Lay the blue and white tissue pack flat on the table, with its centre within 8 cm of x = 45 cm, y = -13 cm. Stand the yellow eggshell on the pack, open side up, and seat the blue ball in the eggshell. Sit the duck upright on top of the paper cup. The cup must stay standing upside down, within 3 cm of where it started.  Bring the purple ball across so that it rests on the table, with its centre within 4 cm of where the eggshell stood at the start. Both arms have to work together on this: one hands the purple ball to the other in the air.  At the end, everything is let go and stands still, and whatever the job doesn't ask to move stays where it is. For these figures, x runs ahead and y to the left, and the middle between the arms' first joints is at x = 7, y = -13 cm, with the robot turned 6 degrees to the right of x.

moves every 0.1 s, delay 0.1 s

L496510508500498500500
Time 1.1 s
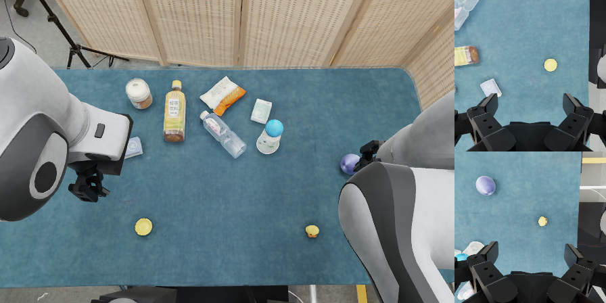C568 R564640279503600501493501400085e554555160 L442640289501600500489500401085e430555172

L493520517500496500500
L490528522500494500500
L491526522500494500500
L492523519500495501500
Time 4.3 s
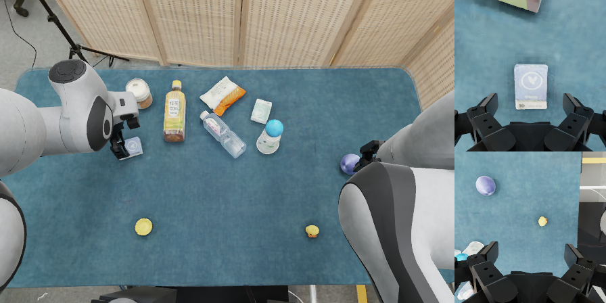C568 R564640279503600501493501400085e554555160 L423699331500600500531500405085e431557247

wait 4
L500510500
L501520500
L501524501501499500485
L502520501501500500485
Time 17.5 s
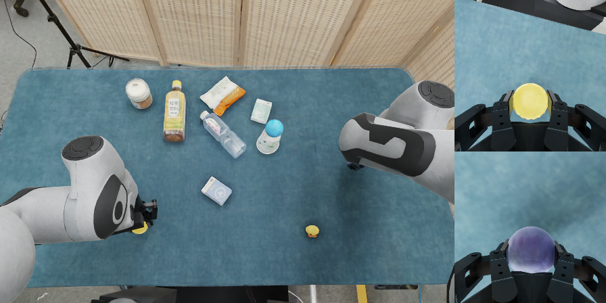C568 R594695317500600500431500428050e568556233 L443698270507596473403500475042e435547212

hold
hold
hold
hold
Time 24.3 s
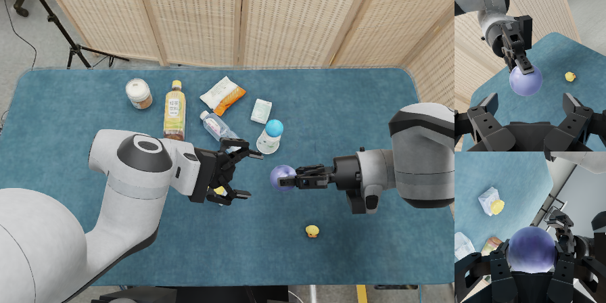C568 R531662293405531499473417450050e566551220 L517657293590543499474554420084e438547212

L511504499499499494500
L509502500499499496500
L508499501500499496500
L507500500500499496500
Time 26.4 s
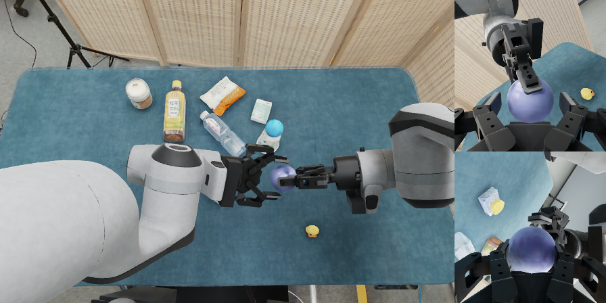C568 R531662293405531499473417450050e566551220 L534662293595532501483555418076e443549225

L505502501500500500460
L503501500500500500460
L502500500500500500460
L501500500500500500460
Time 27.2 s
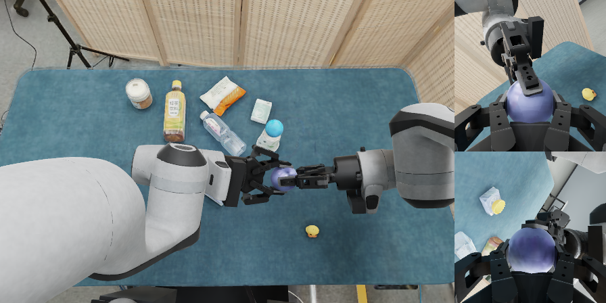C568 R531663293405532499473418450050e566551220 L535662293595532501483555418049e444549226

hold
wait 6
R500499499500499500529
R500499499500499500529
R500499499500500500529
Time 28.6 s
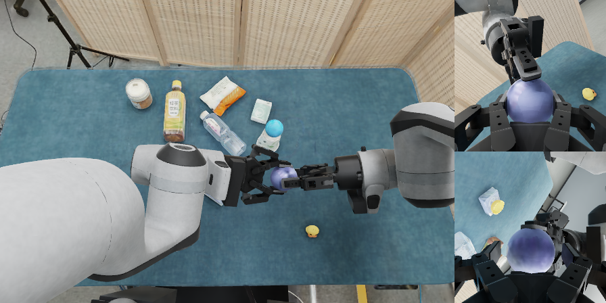C568 R533662293405531499473418450078e566551219 L534662293595532502483555418049e443549224

R529492505501499484500 L465491496504504509490
R518494515501499479500 L465495495504505511490
R510497522501500481500 L466499494503505511490
R500507526501499482500 L466505492502505511490
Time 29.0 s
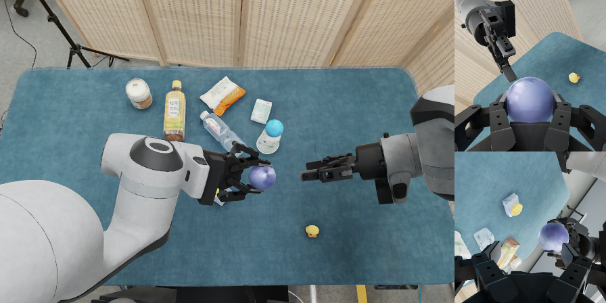C568 R543658297414552499456426448078e564549213 L520659292590544499472557423049e439547214

R496510527500499482500 L466507492503505511490
R493509527500499481500 L468509490503505511490
R493509528501500481500 L468512490503505511490
R495511527501500481500 L468513490503505511490
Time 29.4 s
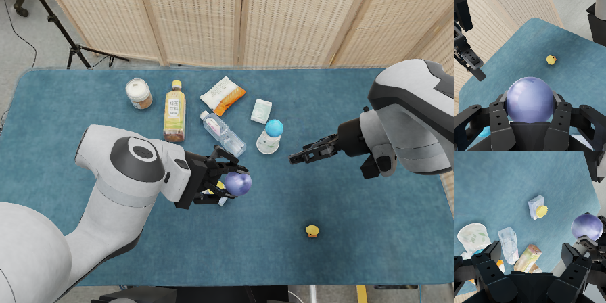C568 R541662309431573499439442447078e560549213 L506663289581558495457555428049e436547207

R496512527501499481500 L468513490502506510490
R495512527500499481500 L469514489502506510490
R495512527500500481500 L469514490502506510490
R496513527501499481500 L469514490502506511490
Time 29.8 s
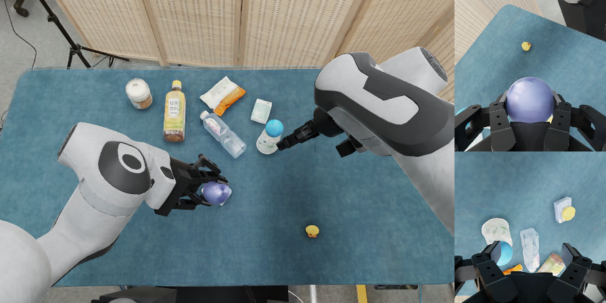C568 R538666319454589499426461445078e558550218 L494669286571570492443550434049e436547203

R496513527501499481500 L469514489501507511490
R496514527500500481500 L469514490501507511490
R496514527500499481500 L469514490501506510490
R496514527501499481500 L469514490501507510490
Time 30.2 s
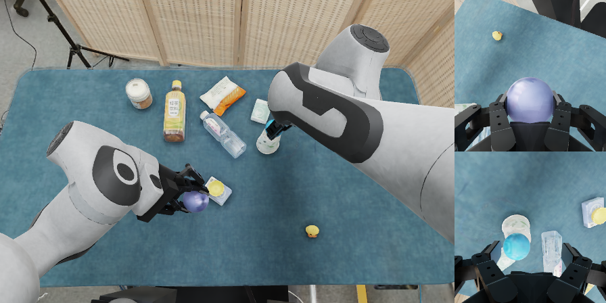C568 R535672330480598499419483443078e557553227 L481675282558580487430541442049e436547201

R496514527501500481500 L469515489501507510490
R499508516500500489500 L469515491501507510490
R501502506500500497500 L469515490501507510490
R506497501 L469514490500508510490
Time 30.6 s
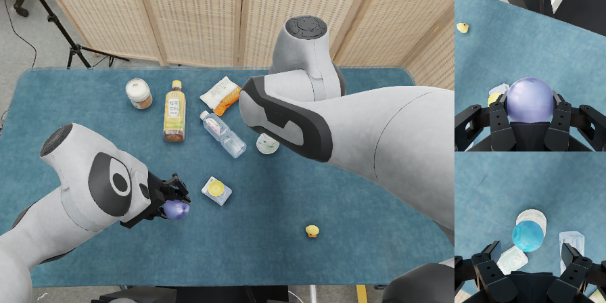C568 R532677337500600499418500442078e554557236 L469682278545588483419532450049e436547200

R503498500 L469514490500508510490
L468515490499508510490
L469517490499508510490
L470519491499508510490
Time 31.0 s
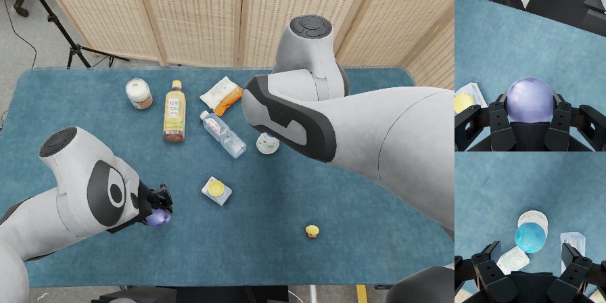C568 R533677337500600500418500442078e554557235 L456688274529593479410519460049e437547202

L472520492499508510490
L483513494499504506490
L488514496499503505490
L489516496499505506490
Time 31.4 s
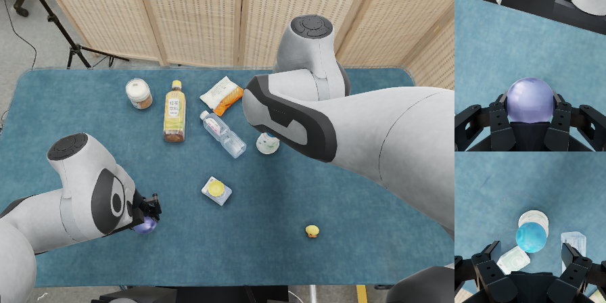C568 R534677338500600500418500442078e555557235 L447694272517596476406509468049e437547208

L487520495498505507490
L492511498499502504490
L496507500
L498508499500501501490
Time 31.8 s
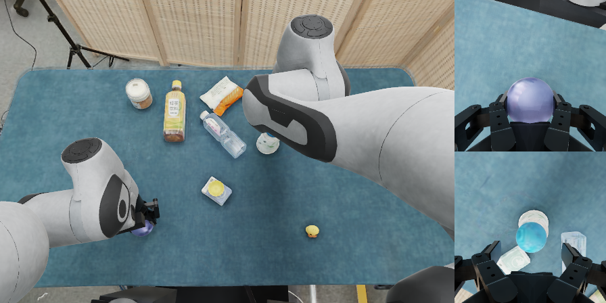C568 R534677338500600500418500442078e555557235 L444700271509596474404502473049e437547215

L498512498
L498510499
L497507499499501501490
L497506499
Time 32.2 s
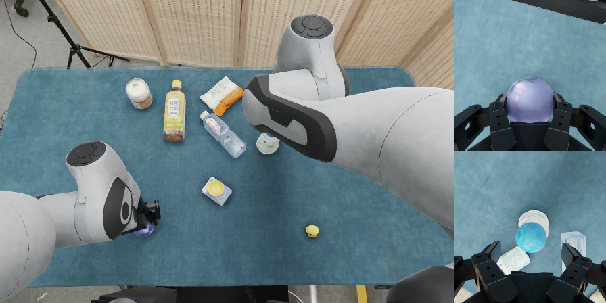C568 R534677338500600500418500442078e555557235 L443704271509596474404501474049e437548220

L498508499
L498508499
L498504499
hold
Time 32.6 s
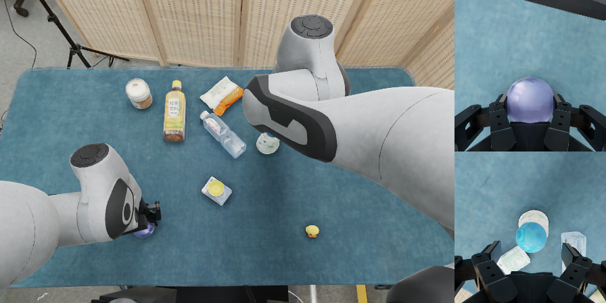C568 R534677338500600500418500442078e555557235 L443707270508596473403501474049e436548224

hold
L499500498
L499500498
hold
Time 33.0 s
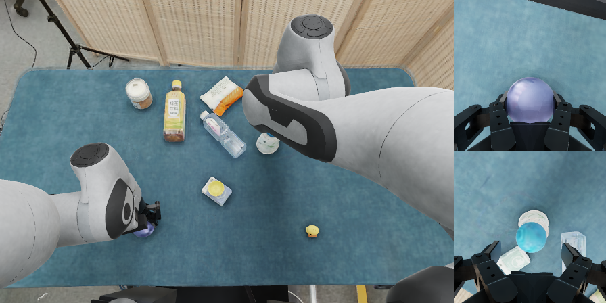C568 R534677338500600500418500442078e555557235 L443707271508596473403501474049e436548224

hold
hold
hold
R500510500 L500500500500500501514
R500520500 L500501500500500501509
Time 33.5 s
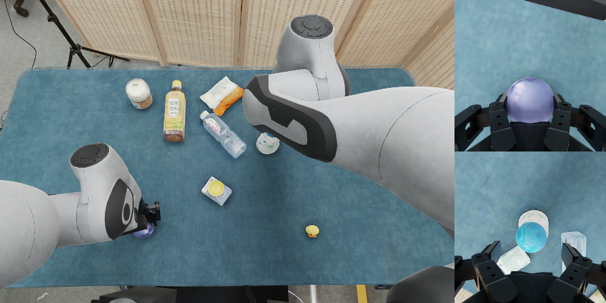C568 R534677338500600500418500442078e555557236 L443707270508596473403500474049e436548224

R500524500500500499488 L500501500500500500519
R501520500500500499488 L500501500500500500514
R501513500500500499491 L500500500500500500524
R501512500 L500499501500500500516
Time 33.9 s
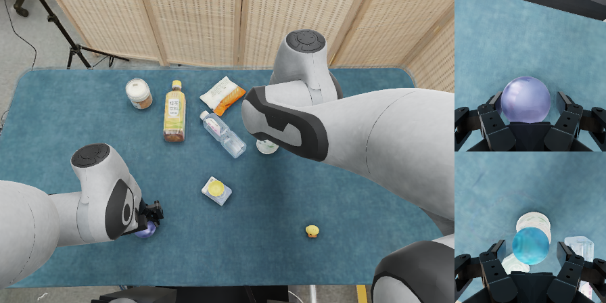C568 R533686337500600499418499442066e554559240 L443707270507596473403500474069e436548224

R501508501500500500460 L500492503500500500516
R500503500500500500460 L499485505500500500507
R500499500500500499460 L498476506
R500499500500500499460 L497473506
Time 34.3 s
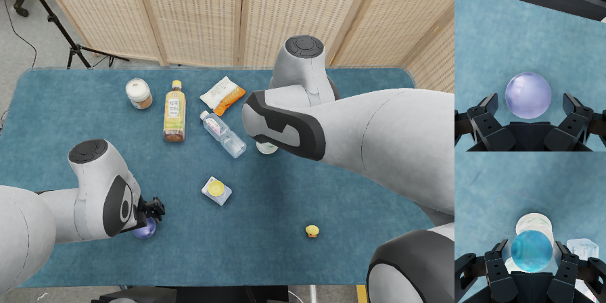C568 R534689338500600499418499442053e554561242 L443703272507596473403500474084e437548219

R500499500500500500460 L495469507
R501499500500501500460 L493466509
R501500499500500500461 L494474506
R500493499500500500461 L493476505
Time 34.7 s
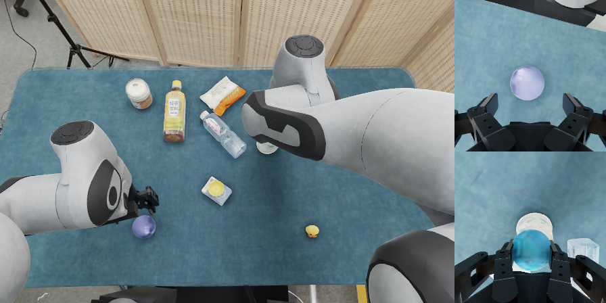C568 R534689338500600500418500443039e554560241 L441690275507596474403500474084e438547207

R499488499 L492478505
R499485499 L491475507
R499491500 L494483504
R500492500 L498495500
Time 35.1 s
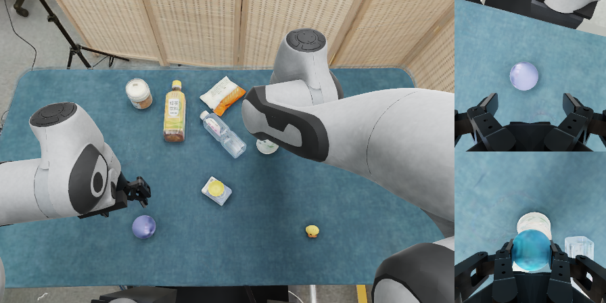C568 R534684337500600500418500442039e554559239 L438681278507596473403500474084e438547200

R500490500
R500487500
R500489500
R499493500
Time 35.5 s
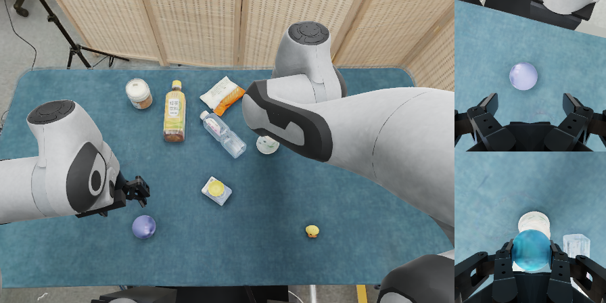C568 R534680338500600500418500443039e554558237 L438680278507596473403500474084e438547199

R499494500
R499493500
R500492500
R500494500
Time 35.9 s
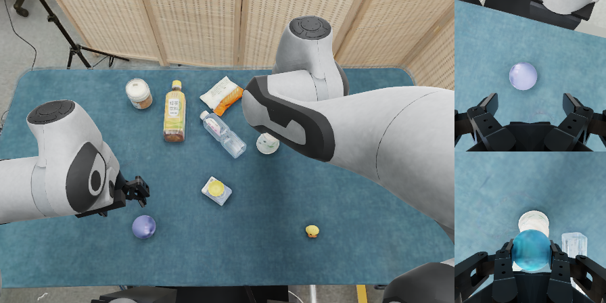C568 R534677338500600500418500443039e554557236 L438680278507596473403500474084e438547199

R500497500
hold
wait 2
R489501490
R478503479
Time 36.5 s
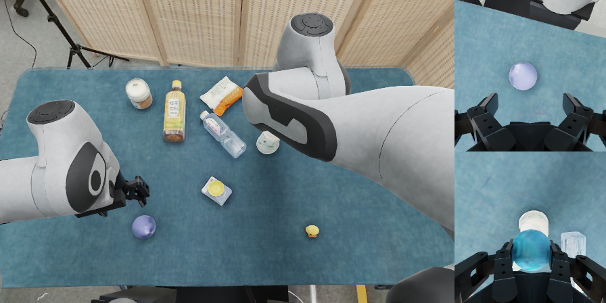C568 R533676337500600499418499442039e554556234 L438680278507596473403500474084e438547199

R472502473
R474500474
R477500477
R476501476
